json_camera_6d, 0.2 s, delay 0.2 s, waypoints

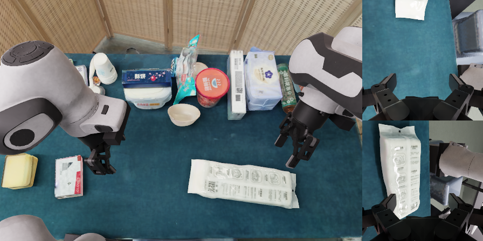R 277 91 656, -29 83 48, -4 49 -87, 85. L -164 85 619, 19 57 80, -13 82 -55, 85. Camera 852, 2 -36 -93
{"right": {"position": [0.277, 0.091, 0.656], "rotation": [0.956, 0.270, 0.113, -0.035, 0.488, -0.872], "gripper": 0.085}, "left": {"position": [-0.164, 0.085, 0.619], "rotation": [0.974, -0.001, -0.227, -0.128, 0.825, -0.551], "gripper": 0.085}}

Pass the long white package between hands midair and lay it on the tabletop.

{"right": {"position": [0.277, 0.095, 0.663], "rotation": [0.957, 0.262, 0.127, -0.021, 0.497, -0.867], "gripper": 0.085}, "left": {"position": [-0.163, 0.085, 0.619], "rotation": [0.973, 0.012, -0.229, -0.140, 0.821, -0.553], "gripper": 0.085}}
